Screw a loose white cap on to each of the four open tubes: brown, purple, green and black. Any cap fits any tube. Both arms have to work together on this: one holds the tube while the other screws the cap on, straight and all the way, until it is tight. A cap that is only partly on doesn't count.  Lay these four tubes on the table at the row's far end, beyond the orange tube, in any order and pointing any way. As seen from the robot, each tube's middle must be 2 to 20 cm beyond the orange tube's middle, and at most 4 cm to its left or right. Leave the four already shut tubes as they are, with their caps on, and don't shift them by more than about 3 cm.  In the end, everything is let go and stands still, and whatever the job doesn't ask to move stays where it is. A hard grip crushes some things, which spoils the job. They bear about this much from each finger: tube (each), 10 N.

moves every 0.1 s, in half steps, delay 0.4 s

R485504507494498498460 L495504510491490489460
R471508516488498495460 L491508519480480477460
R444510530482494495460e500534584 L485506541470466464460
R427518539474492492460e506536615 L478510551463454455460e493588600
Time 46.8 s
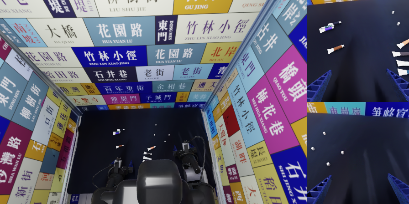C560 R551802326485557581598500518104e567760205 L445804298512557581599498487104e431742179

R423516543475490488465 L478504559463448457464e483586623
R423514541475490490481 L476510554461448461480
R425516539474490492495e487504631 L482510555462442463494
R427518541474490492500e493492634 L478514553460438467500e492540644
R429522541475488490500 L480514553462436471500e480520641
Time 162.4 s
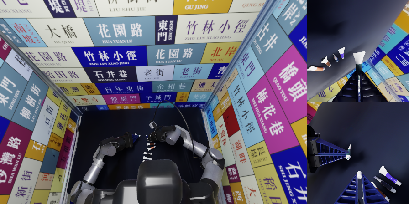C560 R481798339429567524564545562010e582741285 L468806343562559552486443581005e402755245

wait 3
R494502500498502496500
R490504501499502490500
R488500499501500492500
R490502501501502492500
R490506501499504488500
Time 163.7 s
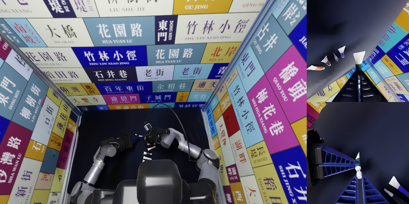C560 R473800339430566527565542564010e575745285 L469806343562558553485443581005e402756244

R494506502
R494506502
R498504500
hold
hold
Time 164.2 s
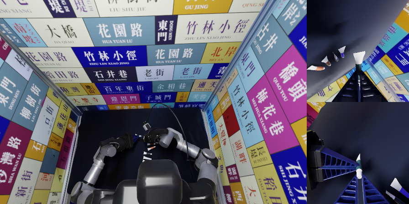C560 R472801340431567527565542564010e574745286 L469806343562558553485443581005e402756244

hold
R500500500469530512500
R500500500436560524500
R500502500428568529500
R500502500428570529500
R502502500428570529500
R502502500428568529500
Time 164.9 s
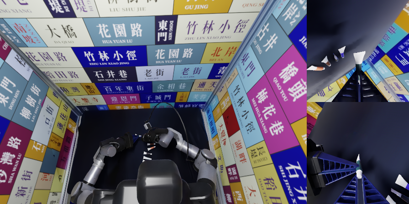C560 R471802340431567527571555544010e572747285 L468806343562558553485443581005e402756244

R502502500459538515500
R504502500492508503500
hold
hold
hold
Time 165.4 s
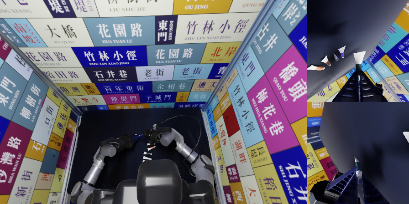C560 R470802340430566527554573459010e569754279 L469806343562558553485443581005e402756244

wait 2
R502502500486514505500
R502502500471526510500
R502502500469530512500
R502502502469530512500
R500502500469530512500
R500502500467530512500
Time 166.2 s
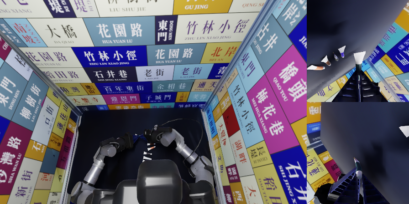C560 R471802340430566527547571447010e568755277 L469806343562558553485443581005e402756244

R500500500500500500500
R500500500500500500500
R500500500490508503500
hold
hold
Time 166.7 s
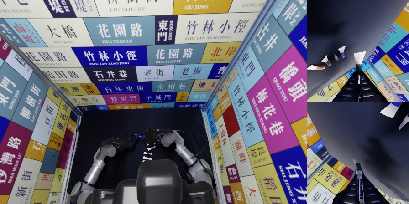C560 R471802340430566527522556420010e566758274 L469806343562558553485443581005e402756244

hold
R500502500479520509500
R498502500459540515500
R500502500473526510500
R500500498494504502500
hold
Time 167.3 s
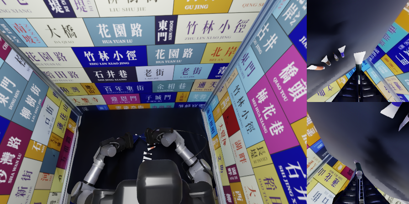C560 R471802340430566527522556420010e566758274 L469806343562558553485443581005e402756244

hold
hold
hold
R500502500483516507500
R500502500467532514500
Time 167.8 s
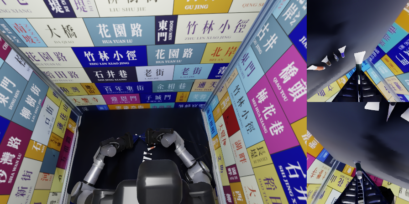C560 R470802340430566527504541409010e564759271 L469806343562558552485443581005e402756244

R500502500479520509500
Re506498500
Re508496505
hold
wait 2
R498500500486514505500
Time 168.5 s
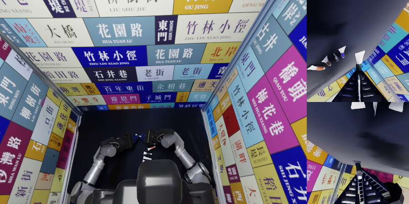C560 R470802340430566527489527404010e563761270 L469806343562558552485443581005e402756244

R498500500469530512500
R500500498481518509500
Re508498503
Re510496507
hold
hold
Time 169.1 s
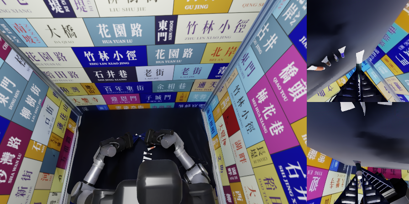C560 R470802340430566527477516404010e562761268 L469806343562558553485443581005e402756244

hold
R498500498498502500500
hold
R498500498496504502500
R498502498492506503500e513492509
R498502498488510505500e515492509
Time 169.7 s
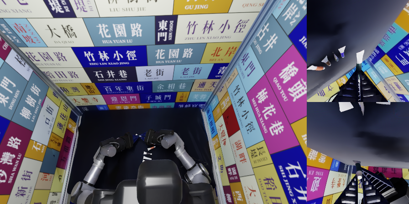C560 R471802340430566528475514404010e564761269 L469806343562558553485443581005e402756244

R498502498488510503500
R498500498488512505500
R500500498484516505500
R500500498490510503500
Re508496505
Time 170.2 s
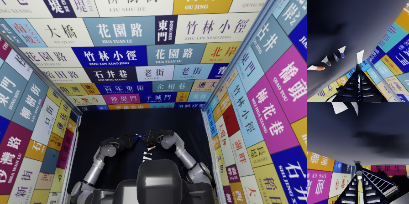C560 R471802340430565528469507405010e565760269 L469806343562558553485443581005e402756244

Re510496507
hold
hold
hold
R498498500
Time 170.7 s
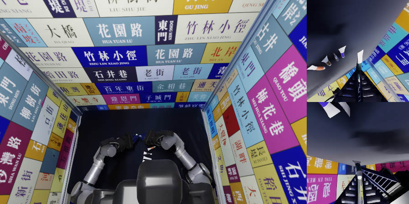C560 R471802340430566528462499408010e565761269 L469806343562558552485443581005e402756244

R498498502
R498498502488510505500
R498498502477522508500
R498498500485514507500e504500500
Re510494507
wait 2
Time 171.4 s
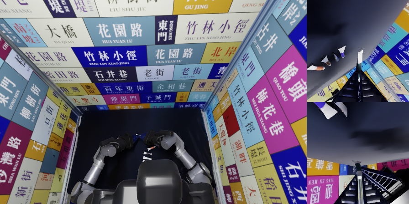C560 R471802341430566528457493410010e565761269 L469806343562558553485443581005e402756244

hold
R498500500500502500513
R498500500500500500513
R500498502500500500508
R502496506 L500504496
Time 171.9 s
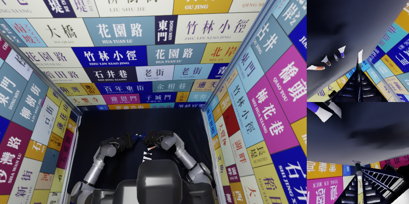C560 R471802341430566528454488412010e566761269 L469806343562558553485443581005e402756244

R502496506 L500504496
R502496504 L500504498
R510490501
R518482497
R528480494515490489500
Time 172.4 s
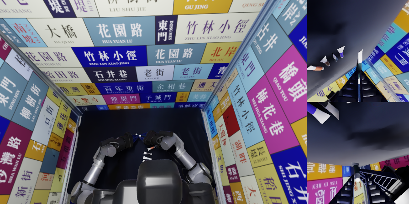C560 R470802340430566527454488412022e566761269 L468805343562558553484443581005e402756244

R537478493528478476500
R561480494543462459500 L518506505491498509500
R580480500558448446500 L533512512485498517500
R588490506556442442500 L563510522476500526500
R584498508550440443500 L572522529467496536500
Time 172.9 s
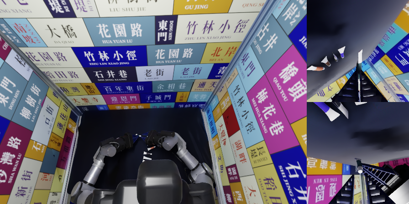C560 R474799340431567529456494410022e569760269 L468806343562558553484443581005e402756244

R585506512546438443500 L580522534467498538500
R585510512542436441500 L572534531465496540500
R587512516536434440500 L562548530465494542500
R589516518532432442500 L556558526465494542500
R589520520528432444500 L529552516474494532500
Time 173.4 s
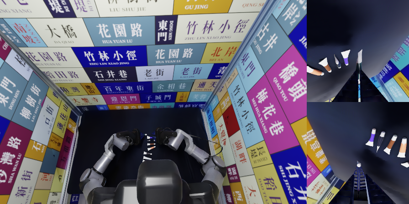C560 R495796341452580536511547412022e585748277 L478811347546578541491458590005e410755261

R587522518526430444500 L505542508480496527500
R587522520522428445500 L492532505491496513500
R591524522520428445500 L494518502
R569518519513446461500 L492512499
R545514511508462474500 L496506498
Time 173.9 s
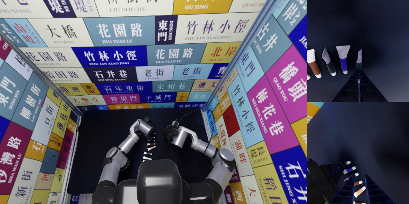C560 R518800345473587541582543463022e594732284 L495823352515598515497486599005e446743288

R522508506505482488500 L496506500e502492506
R508504501 L496504500e502492506
L496504500
L496502500
hold
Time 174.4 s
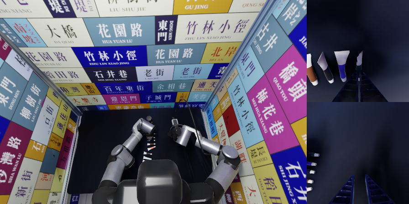C560 R537804350484589543597506523022e598723286 L494827353510599511496489599005e454739290

hold
L500502498498500500516
L500502498498500502516
L502498502500500500509
L502498504
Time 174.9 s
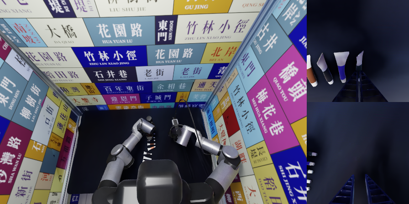C560 R537805350485589544597505523022e598723286 L494827353509599511497489599005e454738291

hold
hold
hold
L502496500
L502494500
